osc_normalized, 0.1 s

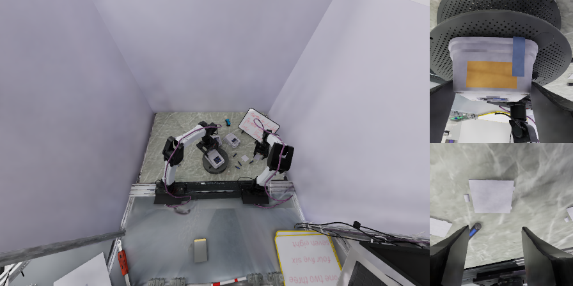R 256 -371 41, -1 -3 -100, -36 -93 4, 59. L 250 13 118, -15 -11 -98, 65 -76 -1, 85. Camera -160 12 972, 50 -3 -87, 1 -100 3

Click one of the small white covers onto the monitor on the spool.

[0.002, 0.000, 0.001, 0.004, 0.001, -0.001, -0.25, 0.000, 0.000, 0.000, -0.001, -0.002, -0.006, 0.09]
